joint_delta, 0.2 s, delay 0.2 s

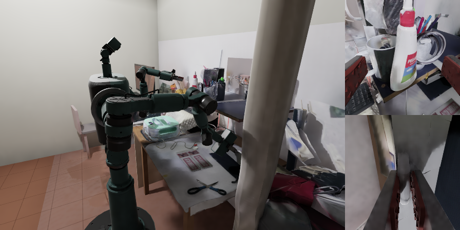R joints -6 101 101 54 36 -26 53, 675 -166 97, 77 0 -64, -64 0 -77, 8. L joints -127 -90 122 -145 -7 98 -19, 499 245 485, 85 -48 -21, -49 -87 0, 66. Camera -37 -916 680, 35 87 -34, 93 -37 0

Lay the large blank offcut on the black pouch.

R490500526507721559284492 L505500503499505497501498
